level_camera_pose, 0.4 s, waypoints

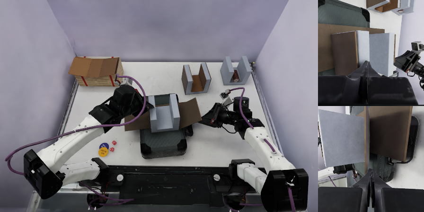R 175 787 428, -74 47 48, 56 83 6, 0. L -51 708 456, 48 55 68, 71 -70 6, 0. Camera 949, -2 84 54, 100 2 0
R544697357426547548556583506000 L487677364548555568571430506000

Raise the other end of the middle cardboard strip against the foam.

R528682366427547549557582507000 L486679363546557568573432508000
